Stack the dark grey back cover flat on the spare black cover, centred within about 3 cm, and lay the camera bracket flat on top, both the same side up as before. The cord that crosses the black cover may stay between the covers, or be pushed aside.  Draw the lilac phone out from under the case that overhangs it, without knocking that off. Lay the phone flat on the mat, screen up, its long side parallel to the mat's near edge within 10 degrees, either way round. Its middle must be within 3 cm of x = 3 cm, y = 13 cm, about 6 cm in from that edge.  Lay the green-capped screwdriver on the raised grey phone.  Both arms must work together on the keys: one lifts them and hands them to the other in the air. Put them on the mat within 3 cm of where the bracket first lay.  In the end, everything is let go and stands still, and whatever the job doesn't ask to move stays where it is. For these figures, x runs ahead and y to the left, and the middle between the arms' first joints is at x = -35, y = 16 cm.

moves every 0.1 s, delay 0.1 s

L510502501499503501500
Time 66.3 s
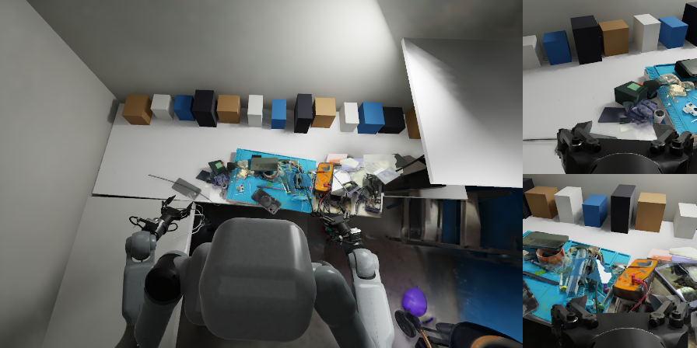C570 R580767305483560578598498522090e587696157 L413764314525560576594502467090e404721170

L519505502498506501500
L538508504496512502500
L550512505495515503500e453494527
L562513506495519504500e443496541
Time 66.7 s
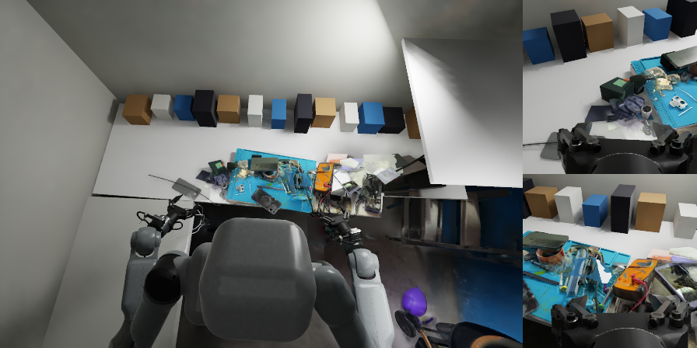C570 R580767305483560578598498522090e587696157 L423767315531564570590503457090e396720176

L567516503493521504500
L565514505493522504500
L561516503492524506500e414450622
L555520502492524507500e443460630
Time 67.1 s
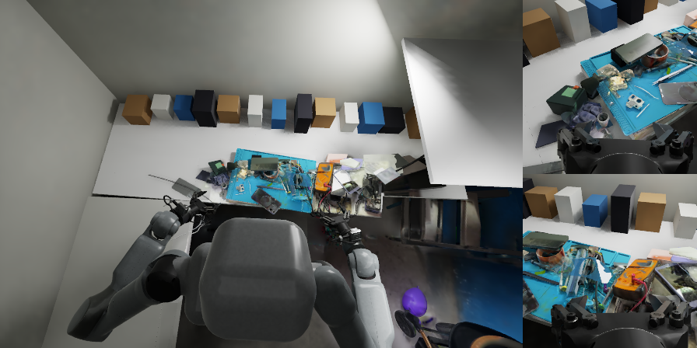C570 R580767305483560578598498522090e587696157 L449772317546571553574502433090e369713203

L552521503492525507500
L546520504495526507500e494484607
L541521506497530509500e503486603
L539523506498535510500e512491599
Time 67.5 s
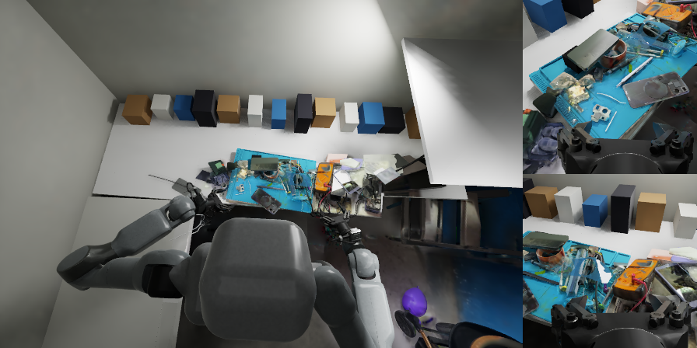C570 R580767305483560578598498522090e587696157 L468777317555576535554499416090e357705241

L538525508500538511500e520499595
L537526510501539511500e528504591
L534524511502537511500e533505582
L528519512502529508500
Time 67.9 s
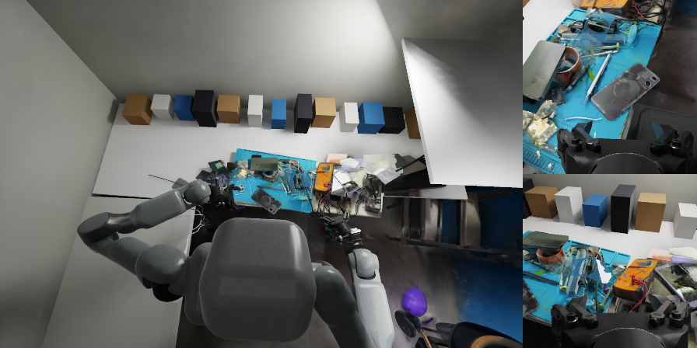C570 R580767305483560578598498522090e587696157 L483785317557582509512503401090e364707269

L527518508501524505500
L528518508501524505500
L528518507500524505500
L526517508500524504500
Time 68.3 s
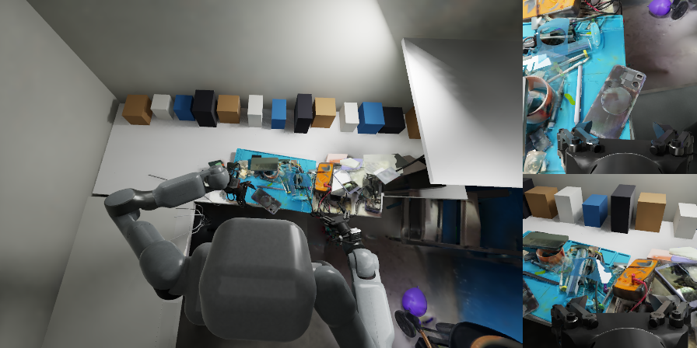C570 R580767305483560578598498522090e587696157 L495791319550586490474504404090e379709291

L523517508501523504500
L516514508501519504500
L512510506501515504500
L506507505501508503500
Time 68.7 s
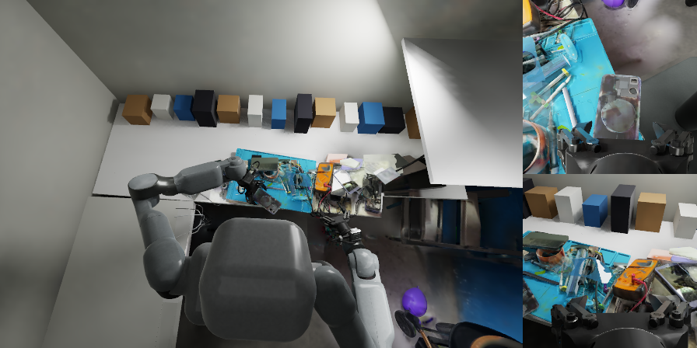C570 R580767305483560578598498522090e587696157 L504797321541588476446502416090e395710304

L504503502500504501500
L500502501
hold
hold
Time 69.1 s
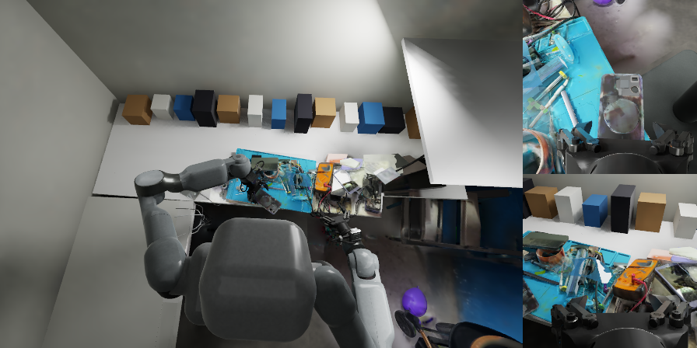C570 R580767305483560578598498522090e587696157 L505798321538589474441502419090e399709307

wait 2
L504506498
L507513496
L508518494
L507519494
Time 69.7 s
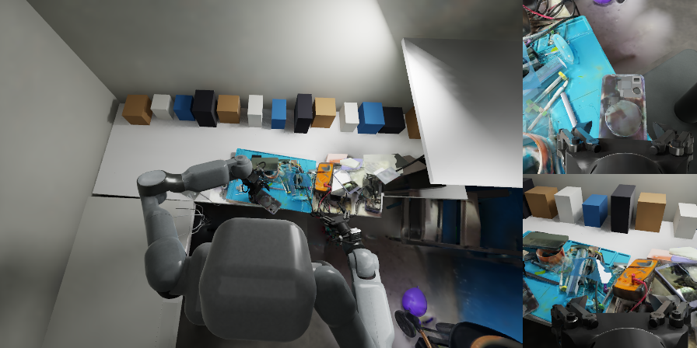C570 R580767305483560578598498522090e587696157 L507801321538589474441502420090e401711307

L507516495
L506513495
L503508498
L501503499
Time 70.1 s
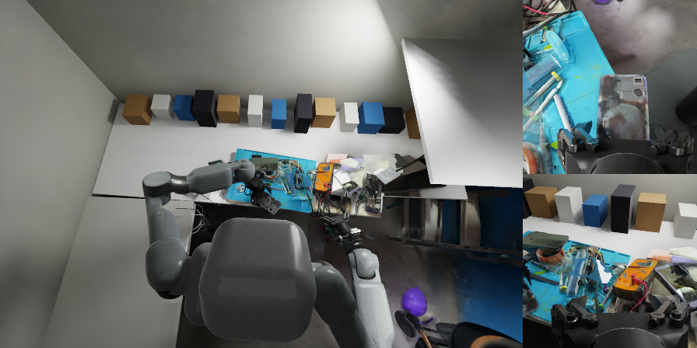C570 R580767305483560578598498522090e587696157 L509807319538589474441502420090e403714307

L500501500500501500460
L500500500500501500460
L500501499500500500460
L499501499500500500460
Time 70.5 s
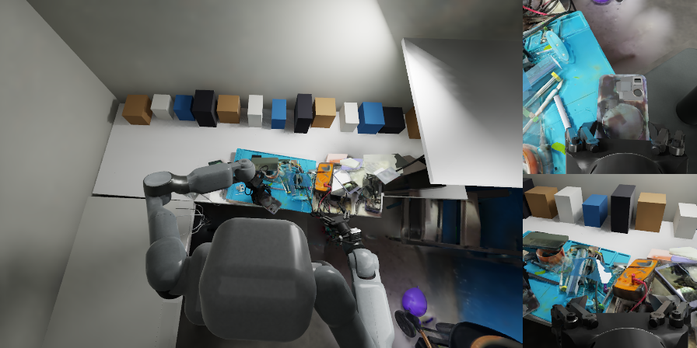C570 R580767305483560578598498522090e587696157 L510807319538589474440502420076e404714307

L499501499500500500460
L499501499500500500460
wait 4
L497490500
L494480500
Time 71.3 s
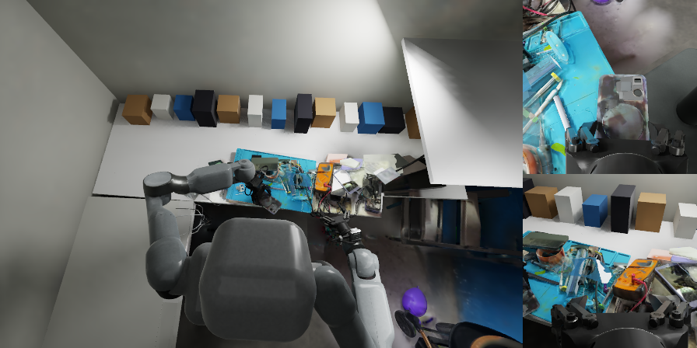C570 R580767305483560578598498522090e587696157 L509807319538589474440502420076e403713307

L484467505
L475460508
L459471512501498499490
L452483512501497499490
